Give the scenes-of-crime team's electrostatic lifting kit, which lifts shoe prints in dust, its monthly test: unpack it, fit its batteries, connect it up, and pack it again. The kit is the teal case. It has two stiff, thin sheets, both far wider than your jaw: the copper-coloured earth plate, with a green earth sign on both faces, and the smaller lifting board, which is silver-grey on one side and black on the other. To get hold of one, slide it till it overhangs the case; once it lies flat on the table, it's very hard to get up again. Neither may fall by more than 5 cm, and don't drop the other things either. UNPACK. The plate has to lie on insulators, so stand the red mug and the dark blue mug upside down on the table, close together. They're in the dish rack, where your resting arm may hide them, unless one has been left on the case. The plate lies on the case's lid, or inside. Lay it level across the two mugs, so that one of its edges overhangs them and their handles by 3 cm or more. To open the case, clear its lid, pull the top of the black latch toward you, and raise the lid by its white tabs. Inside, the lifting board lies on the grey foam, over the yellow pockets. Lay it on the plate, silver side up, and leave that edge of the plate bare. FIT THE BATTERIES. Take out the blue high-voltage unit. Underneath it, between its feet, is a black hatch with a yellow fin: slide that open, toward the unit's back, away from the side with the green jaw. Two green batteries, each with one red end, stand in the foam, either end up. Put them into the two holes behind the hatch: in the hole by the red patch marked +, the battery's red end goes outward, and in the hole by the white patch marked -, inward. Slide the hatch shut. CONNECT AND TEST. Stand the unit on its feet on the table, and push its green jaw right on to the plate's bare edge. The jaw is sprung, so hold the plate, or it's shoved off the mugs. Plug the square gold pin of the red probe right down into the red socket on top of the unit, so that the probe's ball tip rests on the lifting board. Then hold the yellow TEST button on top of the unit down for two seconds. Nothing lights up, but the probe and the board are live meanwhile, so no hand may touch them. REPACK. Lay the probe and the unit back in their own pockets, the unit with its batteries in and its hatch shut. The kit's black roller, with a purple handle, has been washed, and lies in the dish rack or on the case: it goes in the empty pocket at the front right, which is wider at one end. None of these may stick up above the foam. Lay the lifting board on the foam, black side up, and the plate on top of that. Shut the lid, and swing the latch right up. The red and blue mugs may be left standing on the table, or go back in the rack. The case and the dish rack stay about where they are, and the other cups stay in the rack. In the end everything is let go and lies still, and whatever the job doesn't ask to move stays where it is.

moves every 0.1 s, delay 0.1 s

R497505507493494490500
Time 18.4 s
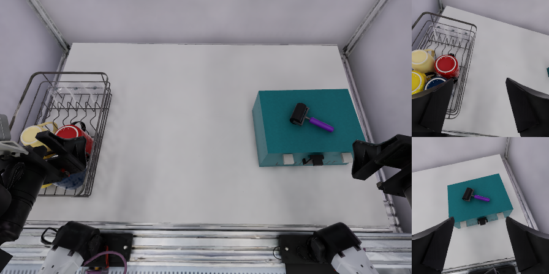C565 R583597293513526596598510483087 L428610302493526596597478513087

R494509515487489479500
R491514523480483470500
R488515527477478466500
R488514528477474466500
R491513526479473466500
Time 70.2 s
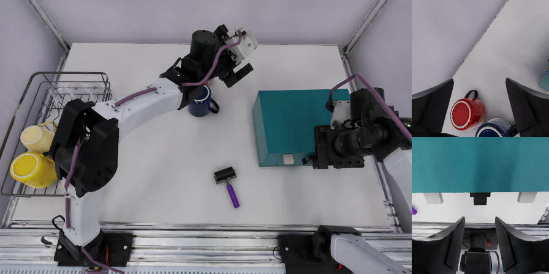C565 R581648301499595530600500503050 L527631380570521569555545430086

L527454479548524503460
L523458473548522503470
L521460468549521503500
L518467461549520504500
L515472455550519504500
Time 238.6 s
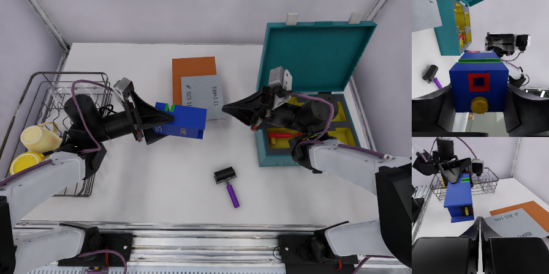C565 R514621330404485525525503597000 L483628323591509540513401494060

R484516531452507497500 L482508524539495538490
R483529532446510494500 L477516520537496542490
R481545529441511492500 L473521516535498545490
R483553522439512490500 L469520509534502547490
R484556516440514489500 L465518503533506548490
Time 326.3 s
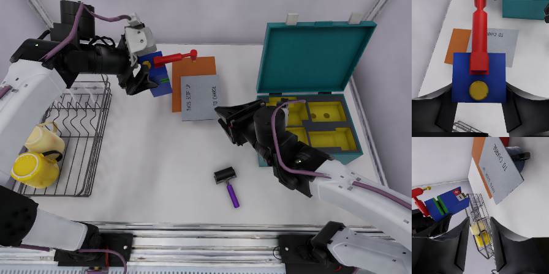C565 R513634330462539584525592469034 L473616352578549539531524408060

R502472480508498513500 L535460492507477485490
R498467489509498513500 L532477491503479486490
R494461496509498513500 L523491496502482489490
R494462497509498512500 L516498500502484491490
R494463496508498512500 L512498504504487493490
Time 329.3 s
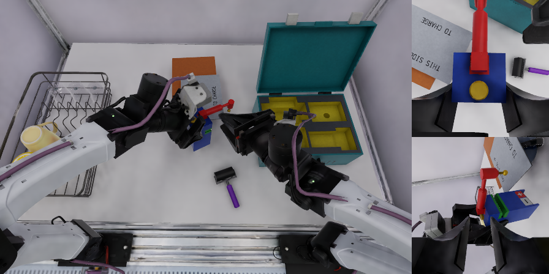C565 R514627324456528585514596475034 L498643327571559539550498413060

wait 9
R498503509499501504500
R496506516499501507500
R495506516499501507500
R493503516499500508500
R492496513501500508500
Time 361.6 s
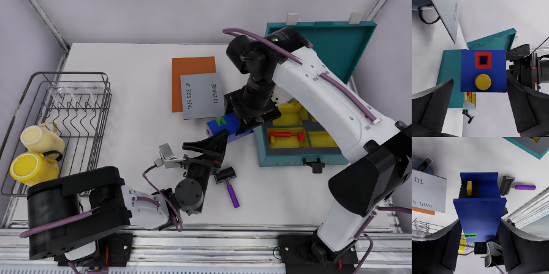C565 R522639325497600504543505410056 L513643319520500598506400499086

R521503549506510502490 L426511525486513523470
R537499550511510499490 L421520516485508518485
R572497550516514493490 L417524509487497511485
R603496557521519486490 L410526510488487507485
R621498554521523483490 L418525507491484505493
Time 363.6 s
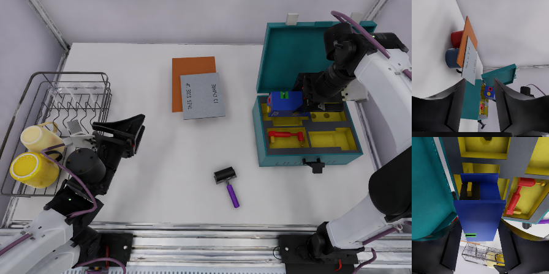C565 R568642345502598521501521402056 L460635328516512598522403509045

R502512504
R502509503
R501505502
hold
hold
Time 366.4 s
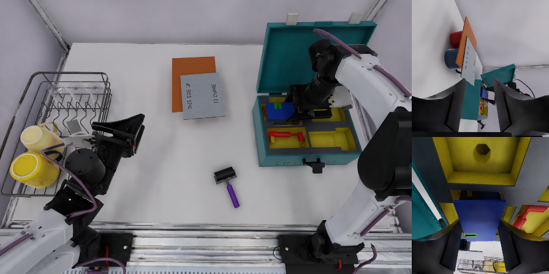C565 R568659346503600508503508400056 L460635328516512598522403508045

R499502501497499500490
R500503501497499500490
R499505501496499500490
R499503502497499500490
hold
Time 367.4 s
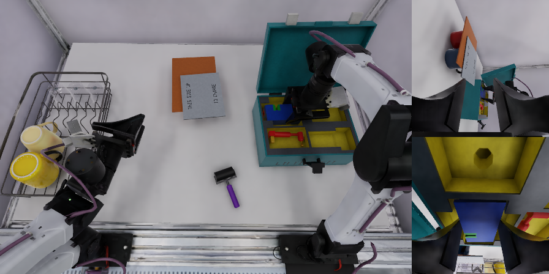C565 R568662347503600504504504400056 L460635328516512598522403509045

hold
R500498499
R500499498
hold
hold
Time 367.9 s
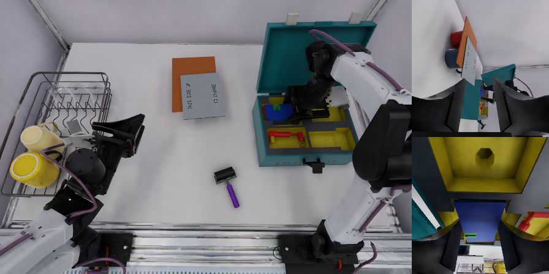C565 R568662347503600504504504400056 L460635328516512598522403509045

hold
R500499499500500500514
R500499499500500500509
R500499499500500500507
hold
hold
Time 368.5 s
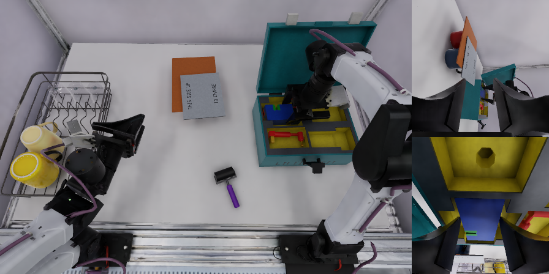C565 R568662347503600504504504400065 L460635328516512598522403509045

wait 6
R500486499504500500500
R500472499508500500500
R490464495512491500500
R480464491513482499500
R466479484511469497500
R455493482510460496500
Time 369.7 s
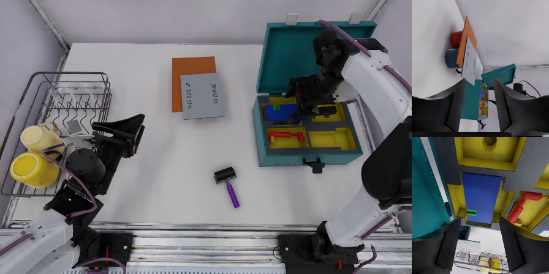C565 R566650345502599516512516402064 L460635328516512598522403509045

R452503480508455495500
R453505481510453494500
R455503481512452495500
R455503478512452495500
R456503475512451495468
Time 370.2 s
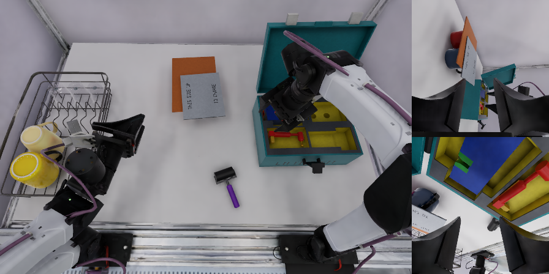C565 R548649333496597523563520425064 L460635328516512598522403509045

R456506473512451495468
R458511467511451495478
R459514463510451495500
R462517458509452496500
R463520455508453496500
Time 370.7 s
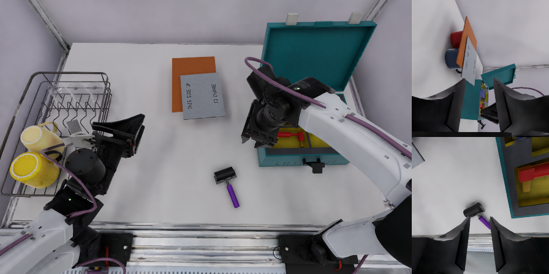C565 R533652316488596526595519477032 L460635328516512598522403509045

R470523454505458496500
R474524456503463497500
R481524463501471497500
R485524467500477497500
R488516481501486499500
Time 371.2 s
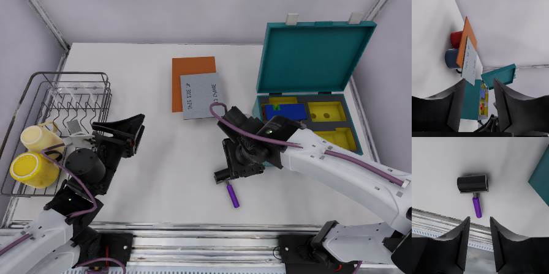C565 R525660296484597518596512525032 L460635328516512598522403509045

R490510493501493501500
R492505503502497502500
R492503505502499503500
R493503505502499503500
R493503505502499503500
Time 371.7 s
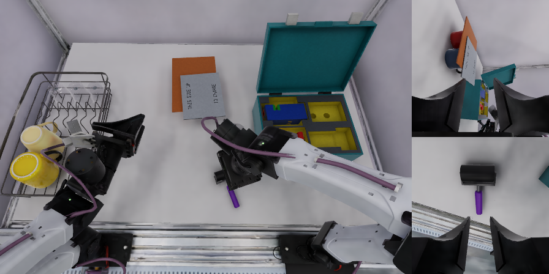C565 R524663292484597516594510534032 L460635328516512598522403509045

R494504504
R496503502
R498503501
R499502500
R500502499
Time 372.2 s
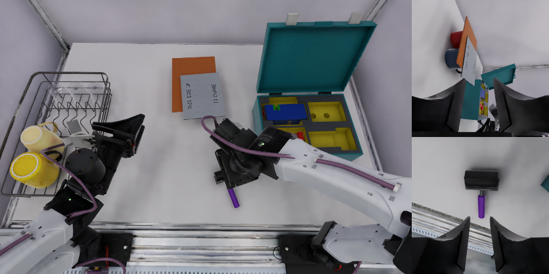C565 R522663293481596518593512535032 L460635328516512598522403509045

R501502499
R502502499
R501502499
R501502499
R501502499
R501501499
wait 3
R500508500497500496500
R499516500495500494500
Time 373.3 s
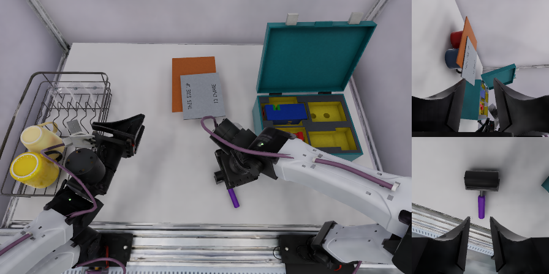C565 R522664293481597518593512535032 L460635328516512598522403509045

R499523501493500492500
R496521503494499492500
R493517506495499494500
R491512508496499495500
R492507506498499497500
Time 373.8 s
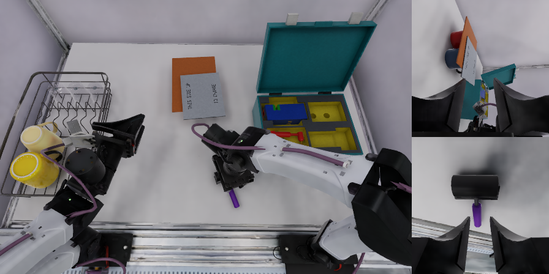C565 R523674292493600507594504534032 L460635328516512598522403509045

R494501505
R494495504
R494497505501499500500
R494501505500499499500
R494504505499499498500
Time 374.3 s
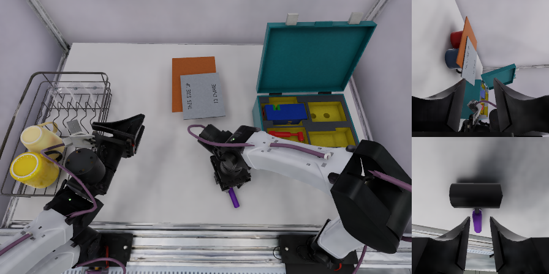C565 R522678292496600504594502534032 L460635328516512598522403509045

R495502505
R494500505500500499500
R494500505500500500500
R493501506500500499500
R495503505
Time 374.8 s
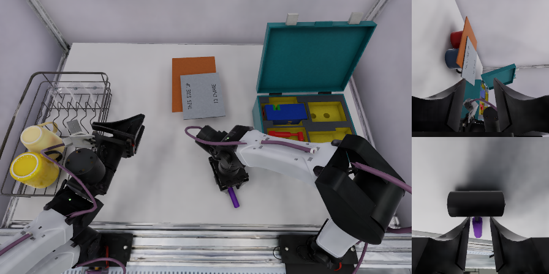C565 R522681293500600502594500535032 L460635328516512598522403509045

R494500505
R495500504
R495500504
R495500504
R495500504
R496500504
R496500504
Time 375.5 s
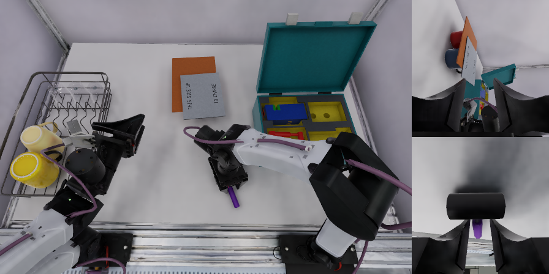C565 R522681293501600500594499535032 L460635328516512598522403509045

R496500504
R496500504
R496500503
R497500503
R498500503
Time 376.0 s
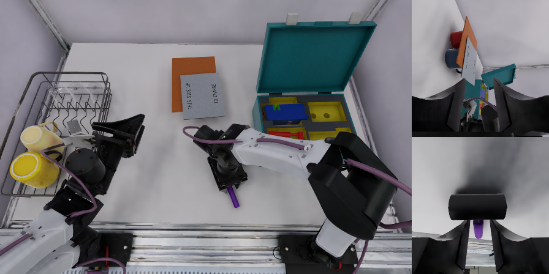C565 R522681293501600500594499535032 L460635328516512598522403509045

R498500503
R498500503
R498500502
R499500502
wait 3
R500500501500500500475
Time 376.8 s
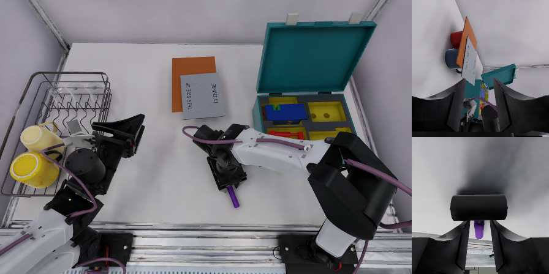C565 R521681293501600501594499535032 L460635328516512598522403509045

R500500501500500500475
R502500501500500499483
R502500499499501499492
R502500499499501499492
R502500499499501499492
R502500499
R502500499
R502500499
R502500499
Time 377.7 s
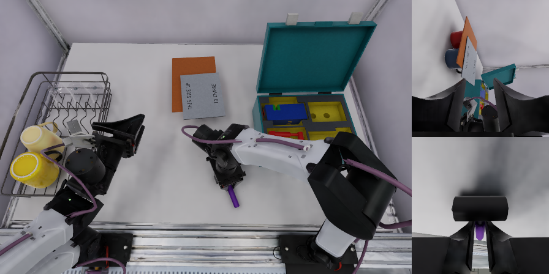C565 R521681294500600502594499535016 L460635328516512598522403509045

R502500498
R502500498
R501500498
R502500498
R502500498
R502500498
R502500498
R501500498
R501500498
R501485498503499504490
R501471498507499508490
R503454501511502514490
R505438505515506518490
R511429516517515520490
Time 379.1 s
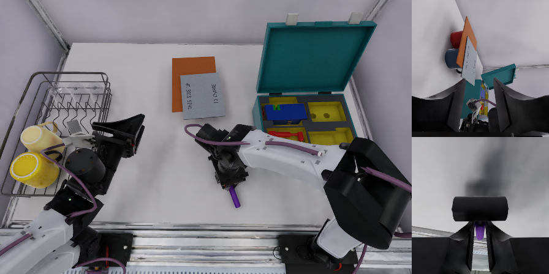C565 R521675294494600507594503534016 L460635328516512598522403509045

R520430523515524520490
R531439526512531517490
R535445526509534516490
R537450525508535515490
R538450526508536515490
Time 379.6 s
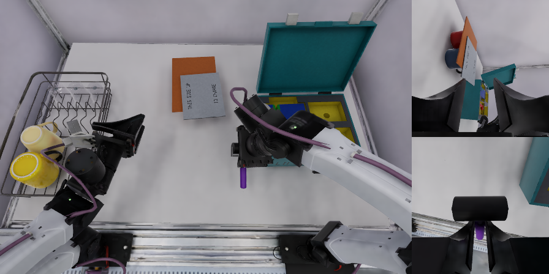C565 R529651304478593531598522504016 L460635328516512598522403509045

R540451528508537514490
R541450530508538514490
R545456530507539513490
R549462528506539512490
R554473524503539510490
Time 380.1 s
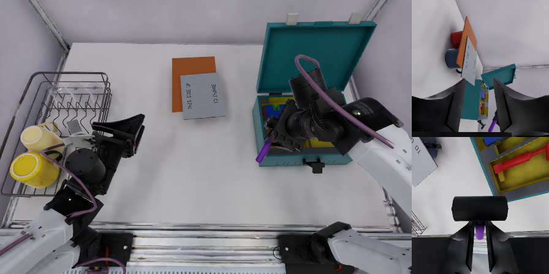C565 R546638316485588545584536458016 L460635328516512598522403509045

R557480522501539508490
R559490518498538507490
R561500516495538506490
R560512512492535505490
R557519508490532505490
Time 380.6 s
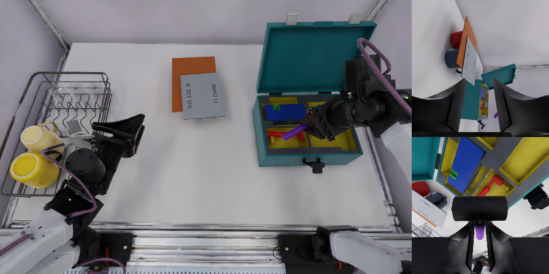C565 R570637324502590544548537420016 L460635328516512598522403509045

R550521505489527504490
R546522502489523504490
R539522500490519504490
R535521499491516503490
R529520499491513503490
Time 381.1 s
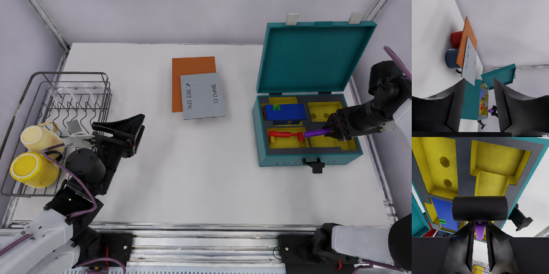C565 R590650324509597522514521403016 L460635328516512598522403509045

R525520499491510503490
R516511500495506502490
R509501501
R502492502
R501490502503499499490
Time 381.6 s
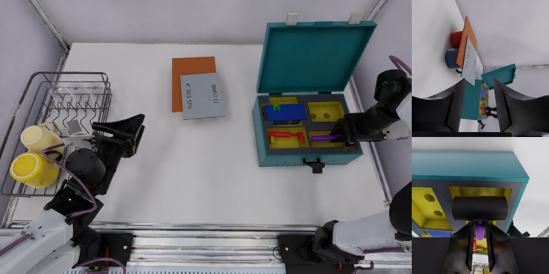C565 R598658324507599510501510400016 L460635328516512598522403509045

R501490502503499499490
R501490502503499499490
R500490502503499499490
R500492501
R500493500
R500495500
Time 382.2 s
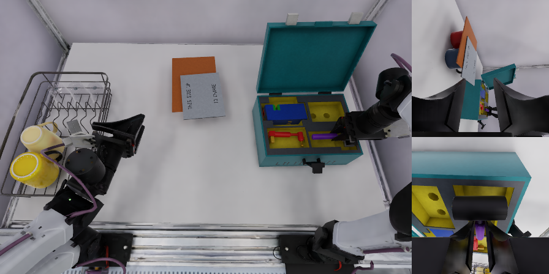C565 R598657324507599512501512401016 L460635328516512598522403509045

R499497500
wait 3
R500506499498500501490
R500510498496500502490
R499515498494500502490
R498520498492499503490
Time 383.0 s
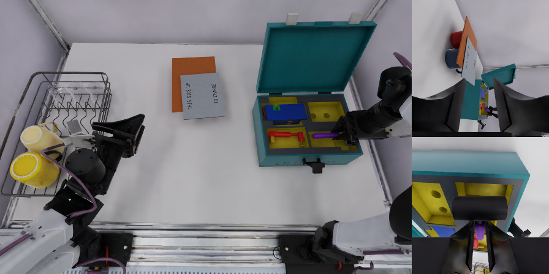C565 R598656325508599513501513401016 L460635328516512598522403509045

R498522498492499503490
R499521497492500503490
R499518497493500503490
R499517498494500503490
R499517498494500503490
